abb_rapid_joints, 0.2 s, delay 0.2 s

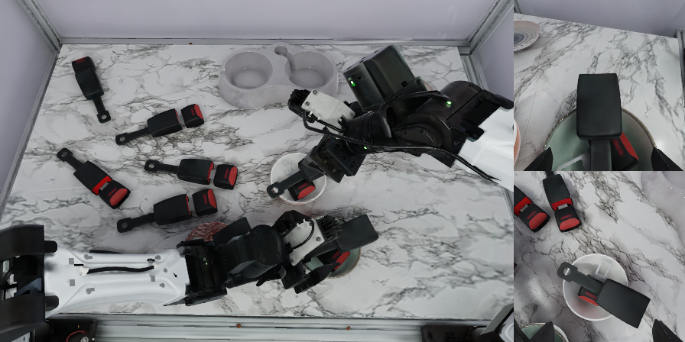R joints 41 96 83 -46 -9 -16, 308 -104 195, 30 47 -83, 85 -52 1, 73. L joints -73 113 60 29 -3 -3, 160 -114 104, 31 -85 -42, -94 -35 1, 78. Camera 1 -6 720, 44 2 -90, 1 -100 -1
T_ROB_R: MoveAbsJ [40.6,95.6,83.4,-45.7,-9.4,-15.9], vmax, fine, tool0;
T_ROB_R: g_MoveTo 73.2;
T_ROB_L: MoveAbsJ [-73.1,113.3,59.7,28.5,-3.2,-3.1], vmax, fine, tool0;
T_ROB_L: g_MoveTo 77.9;

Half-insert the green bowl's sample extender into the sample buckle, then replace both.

T_ROB_R: MoveAbsJ [40.6,95.6,83.6,-45.7,-9.4,-15.9], vmax, fine, tool0;
T_ROB_R: g_MoveTo 73.9;
T_ROB_L: MoveAbsJ [-73.4,113.1,61.4,32.6,-4.9,-3.0], vmax, fine, tool0;
T_ROB_L: g_MoveTo 78.4;
